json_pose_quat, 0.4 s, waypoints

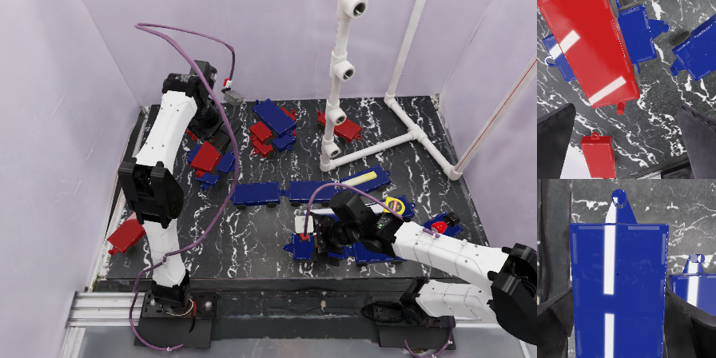R 145 -51 93, 4 73 -68, 99 6 12, 71. L 412 238 205, 28 -12 -95, -59 -80 -7, 92. Camera -175 15 939, 53 6 -84, 4 -100 -5
{"right": {"position": [0.145, -0.051, 0.093], "rotation": [0.249, -0.610, -0.685, -0.309], "gripper": 0.071}, "left": {"position": [0.412, 0.238, 0.205], "rotation": [0.014, 0.936, -0.315, 0.156], "gripper": 0.092}}

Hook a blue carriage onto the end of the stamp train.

{"right": {"position": [0.146, -0.044, 0.075], "rotation": [0.259, -0.602, -0.696, -0.294], "gripper": 0.058}, "left": {"position": [0.443, 0.262, 0.194], "rotation": [0.021, 0.954, -0.169, 0.246]}}
